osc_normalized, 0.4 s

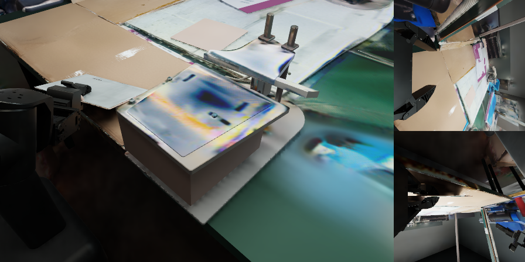R 211 -182 54, 68 63 -37, 37 14 92, 4. L 370 435 211, 75 -31 -58, -40 -92 -2, 94. Camera -21 -803 501, 51 51 -69, 71 -71 0

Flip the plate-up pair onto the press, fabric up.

[0.128, 0.000, 0.120, -0.108, 0.245, 0.124, 1.00, 0.000, 0.000, 0.000, 0.000, 0.000, 0.000, -1.00]
